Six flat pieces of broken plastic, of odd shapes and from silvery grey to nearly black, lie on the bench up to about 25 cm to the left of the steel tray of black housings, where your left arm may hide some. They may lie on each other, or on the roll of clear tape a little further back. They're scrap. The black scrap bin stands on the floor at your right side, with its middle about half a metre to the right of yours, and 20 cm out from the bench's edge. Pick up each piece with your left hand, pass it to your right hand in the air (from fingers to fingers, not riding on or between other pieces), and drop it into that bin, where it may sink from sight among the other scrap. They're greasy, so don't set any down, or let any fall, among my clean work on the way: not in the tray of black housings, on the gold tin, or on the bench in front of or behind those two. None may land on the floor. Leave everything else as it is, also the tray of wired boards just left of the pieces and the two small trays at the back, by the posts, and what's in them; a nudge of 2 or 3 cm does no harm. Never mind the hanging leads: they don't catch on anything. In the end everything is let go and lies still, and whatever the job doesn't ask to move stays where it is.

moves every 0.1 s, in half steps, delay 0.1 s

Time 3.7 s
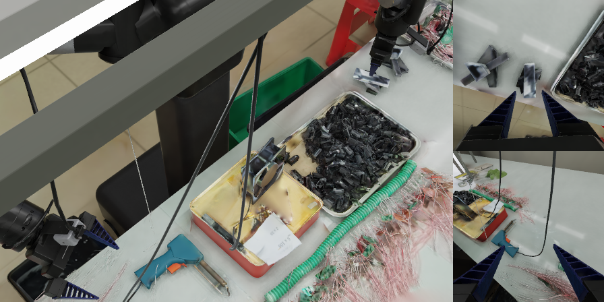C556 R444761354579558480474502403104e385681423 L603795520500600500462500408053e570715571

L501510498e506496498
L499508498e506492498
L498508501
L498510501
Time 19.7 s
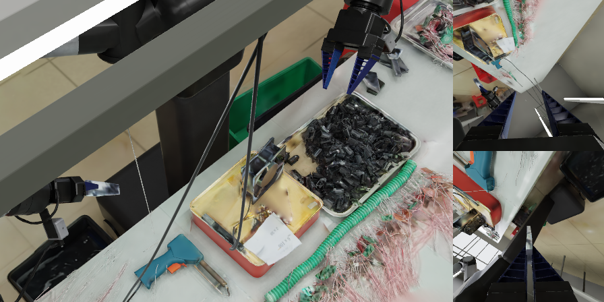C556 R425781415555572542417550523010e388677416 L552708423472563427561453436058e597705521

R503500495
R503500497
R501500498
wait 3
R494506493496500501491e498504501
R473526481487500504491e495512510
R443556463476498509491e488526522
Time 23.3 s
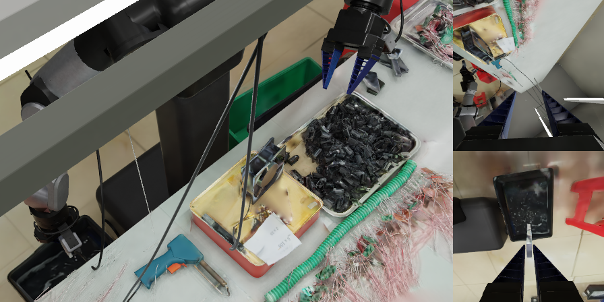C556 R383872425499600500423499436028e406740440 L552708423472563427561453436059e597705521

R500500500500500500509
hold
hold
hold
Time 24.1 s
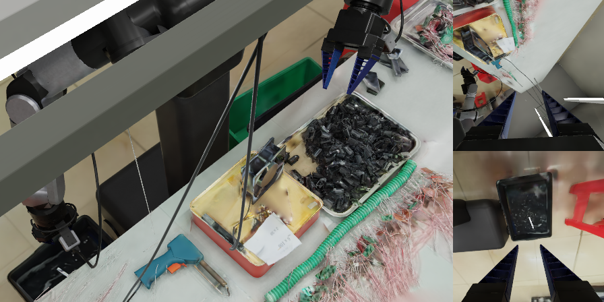C556 R384865423501600500423501436047e397730441 L552708423472563427561453436059e597705521

R524396495502494487500
R524396497503496489500
R522394496503496489500
R524394495503496489500
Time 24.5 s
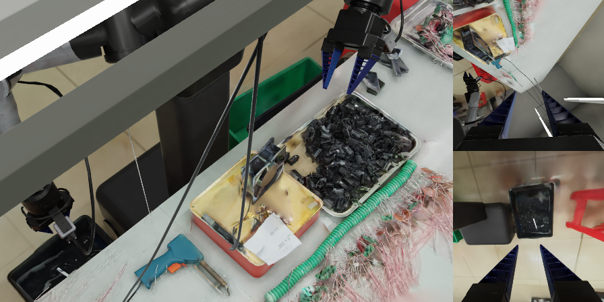C556 R388843422510600501426508434047e385709440 L552708423472563427561453436059e597705521

R525396493503496489500
R533398490502496487500
R546408486504494486500
R560416484504494486500
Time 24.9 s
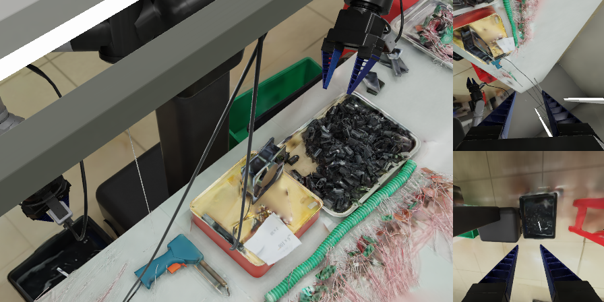C556 R395822420519598504428516432047e382690437 L552708423472563427561453436059e597705521

R573424478502494485500
R577428479504494484500
R579430479504494484500
R581432476502494485500
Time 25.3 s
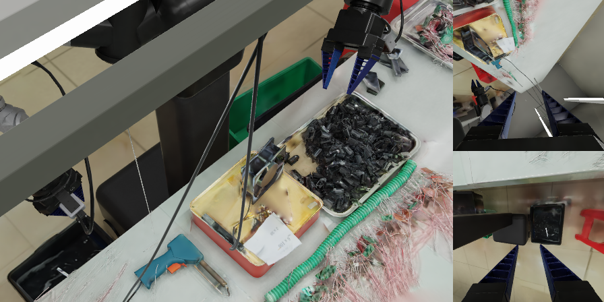C556 R410806415529595507433526430047e382678435 L552708423472563427561453436059e597705521

R581432478502494485500
R581432478503496482500
R547462488502498491500
R511490495
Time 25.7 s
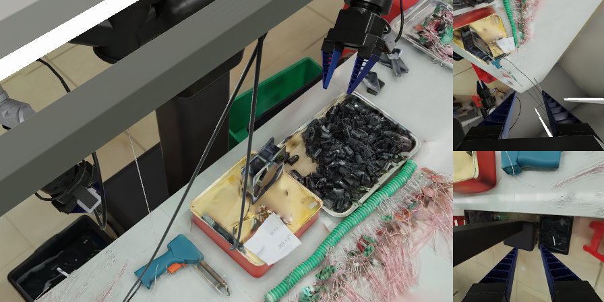C556 R426793410540591510438534429047e383673434 L552708423472563427561453436059e597705521

hold
hold
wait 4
L506504500501496502500e499502504
L525512501504488507500e497510511
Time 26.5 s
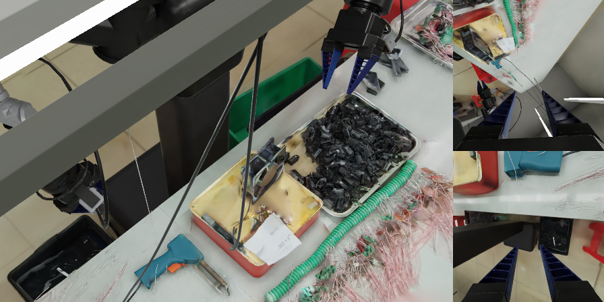C556 R427792410540591510439534429047e384672434 L552708423472563427561453436059e597706522

L554522501508478514500e494520523
L583538505513466521500e491528532
L606556512516456526500e486534544
L623574528520448532500e480538554
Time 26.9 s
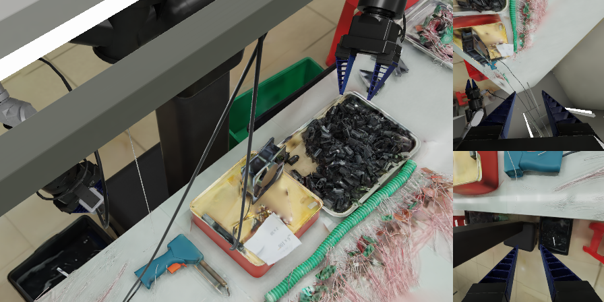C556 R427792410540591510439534429047e384672434 L567716424480566427580469449059e595711528

L637592547525440534500e475538562
L646610571529434535500e470536567
L648624598532428537500e463532573
L642636629534424538500e457528580
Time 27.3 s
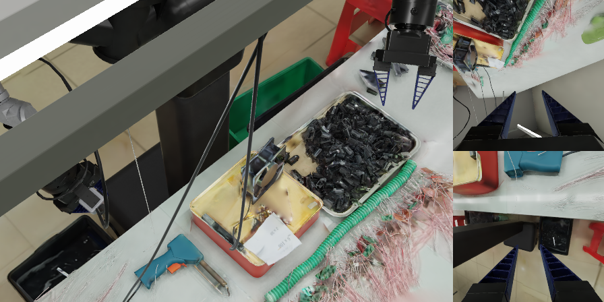C556 R427792410540591510439534429047e384672434 L593735435492575434599496484059e590717539

L629640660536422537500e452522583
L611640686537422533500e447512582
L589632707538422530500e445504581
L566620722540424528500e445496575
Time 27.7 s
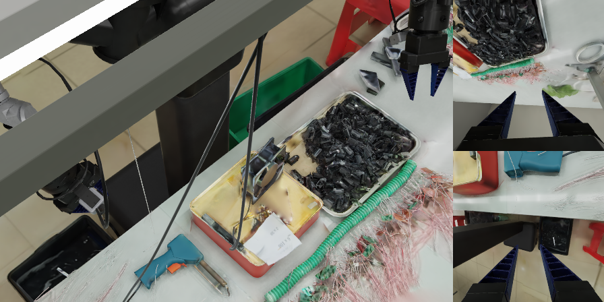C556 R427792410540591510439534429047e384672434 L618764469503589455589518541059e580721555

L544600725538430524500e447488568
L524580720535434521500e449484561
L507562707534440515500e453480553
L495544681531450512500e459480545
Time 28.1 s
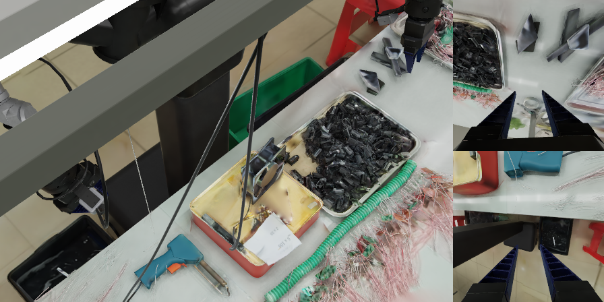C556 R427792410540591510439534429047e384672434 L625784515504598482554513583059e570719569

L488528650526460509500e468482534
L491514611518470505500e476484524
L495506566509482503500e488490514
L498500528504494501500e495496506
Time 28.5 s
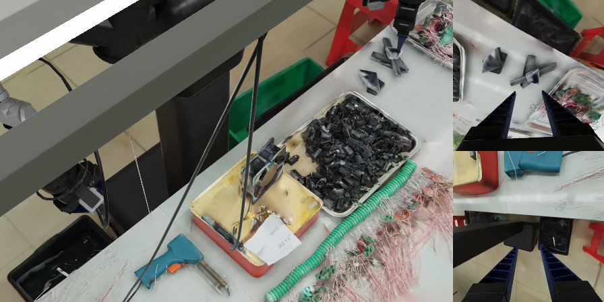C556 R427792410540591510439534429047e384672434 L623789542500600499530501595059e564716575

L500498508
hold
hold
hold
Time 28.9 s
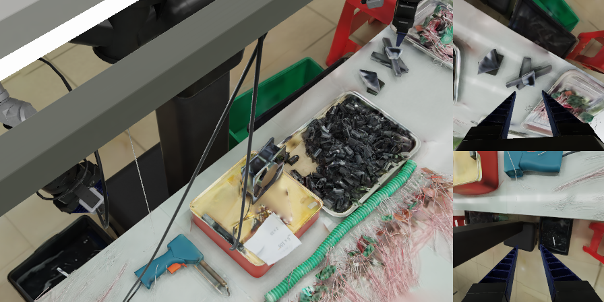C556 R427792410540591510439534429047e384672434 L623789544500600500529500596059e563716576

L500520500500488500500
L500542500500476500500
L499556496498484501500
L501556496
L499542498
